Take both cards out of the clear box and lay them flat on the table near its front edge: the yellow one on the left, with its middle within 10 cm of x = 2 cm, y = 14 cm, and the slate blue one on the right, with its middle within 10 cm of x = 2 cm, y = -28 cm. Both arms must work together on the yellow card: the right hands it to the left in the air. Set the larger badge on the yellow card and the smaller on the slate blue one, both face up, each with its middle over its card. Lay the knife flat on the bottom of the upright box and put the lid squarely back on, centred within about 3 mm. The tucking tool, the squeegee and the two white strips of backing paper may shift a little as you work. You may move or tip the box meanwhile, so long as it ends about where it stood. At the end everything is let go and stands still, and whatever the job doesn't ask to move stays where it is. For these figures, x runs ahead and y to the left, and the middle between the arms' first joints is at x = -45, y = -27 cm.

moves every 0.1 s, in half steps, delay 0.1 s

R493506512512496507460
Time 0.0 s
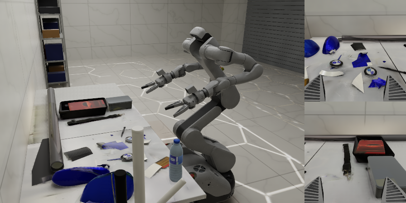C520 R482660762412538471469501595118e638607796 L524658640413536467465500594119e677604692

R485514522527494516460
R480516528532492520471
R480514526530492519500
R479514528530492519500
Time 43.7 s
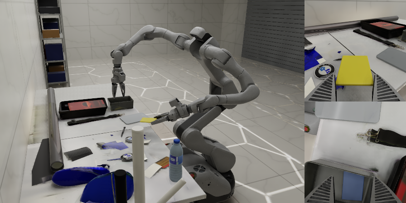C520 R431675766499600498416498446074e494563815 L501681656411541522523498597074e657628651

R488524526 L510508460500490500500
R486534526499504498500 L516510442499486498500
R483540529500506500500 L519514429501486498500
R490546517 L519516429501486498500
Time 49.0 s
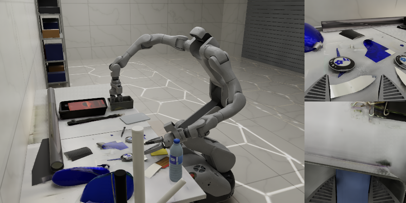C520 R425702773499600498412498452065e490578811 L486694592409539510509497600099e629634631

L431492466498510507500
L427498467497508505500
L451494478499504504500
L455494477
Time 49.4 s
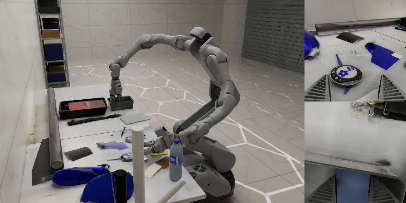C520 R425702773498600498412498452065e490578811 L474696587409537516516498599099e612633624

L451514480
R502486501 L463504487
R502474501 L482490494
R504452507 L496494501
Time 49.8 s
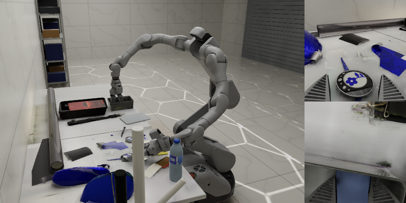C520 R426701772499600498412498452065e491577811 L467698584408536516516498599099e602632622

R507438513
R503430510
R498434507
R495444505
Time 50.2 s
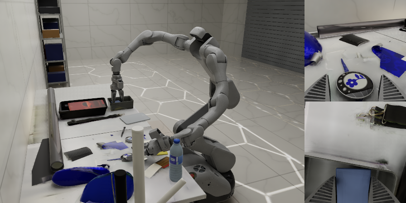C520 R428690773499600498412498452065e492571815 L466697584408536516516498599099e602632622

R495468505
R495474505
R498472509
R496472507
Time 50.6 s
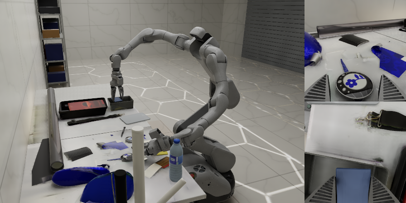C520 R427684773499600498412498452065e493568816 L466697584408536516517498599099e602632622

R496476507
R498480507
R498484507
R498486507
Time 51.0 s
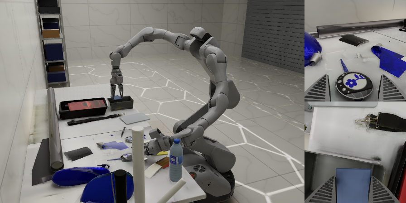C520 R427680773499600497412498452065e494566817 L466697584408536516517498599099e602632622

R500486508
R500486508
R498486507
R498492507
